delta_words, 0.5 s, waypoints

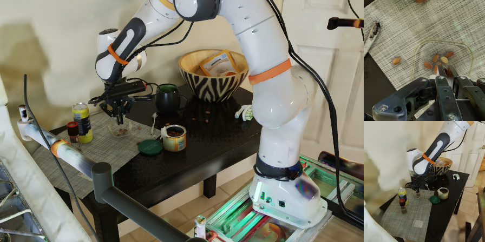R -235 785 1301, 3 100 -2, -89 2 -45, 10. Camera 845, 0 52 86, 100 0 0

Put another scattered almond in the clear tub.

R left 11 down 28 away 12 tipaway 1 tipleft 1 close 10
